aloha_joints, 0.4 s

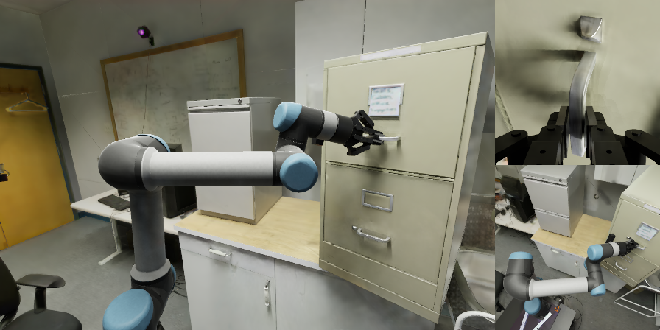R joints -239 -85 88 -166 -77 -103, 513 -495 536, 68 -69 -27, 30 -8 95, 11. Camera -253 -547 645, 82 52 -24, 53 -85 -5
[-4.177, -1.485, 1.531, -2.906, -1.339, -1.800, 0.13]

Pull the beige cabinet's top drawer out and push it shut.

[-4.171, -1.478, 1.524, -2.907, -1.341, -1.798, 0.00]
